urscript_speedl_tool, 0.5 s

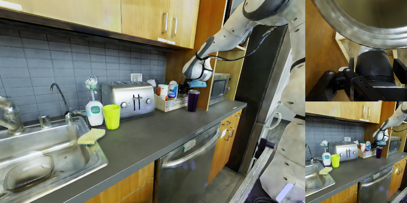R 266 198 994, -19 82 55, -94 0 -33, 64. Camera 324, 1 28 96, 100 -4 0

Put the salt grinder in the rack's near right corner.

speedl(in_tool([0.003, 0.011, -0.166, 0.00, 0.00, 0.00]), a=5)
rq_move(0)
